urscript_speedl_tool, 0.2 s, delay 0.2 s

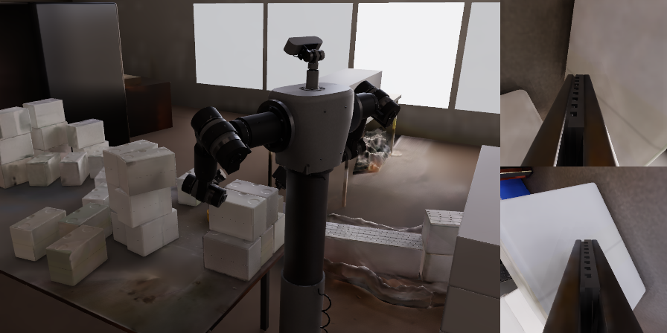R 133 970 2223, -61 68 -40, 68 71 17, 0. L -57 986 1985, 50 76 40, 31 -60 74, 0. Camera 1064, 0 34 94, 100 0 0

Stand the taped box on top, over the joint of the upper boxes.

speedl(in_tool([-0.014, -0.013, 0.017, 0.00, 0.00, -0.01]), a=5) # right
rq_move(255) # right
speedl(in_tool([-0.012, 0.032, 0.016, -0.03, -0.01, -0.04]), a=5) # left
rq_move(255) # left
